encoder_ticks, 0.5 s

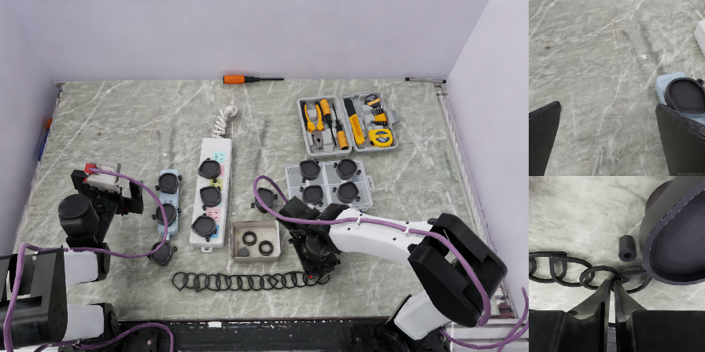R joints 47 89 44 -40 3 27, 145 -136 18, 11 4 -99, 35 -94 0, 4. L joints 7 78 10 58 15 9, 345 310 107, 98 -13 -17, -15 -98 -10, 88. Camera -160 -4 976, 51 -2 -86, -1 -100 1
2586,3057,2545,1597,2082,2354,4,2130,2940,2161,2704,2215,2152,88

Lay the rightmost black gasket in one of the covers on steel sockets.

2523,2956,2703,1360,2075,2329,0,2130,2940,2161,2704,2215,2152,88
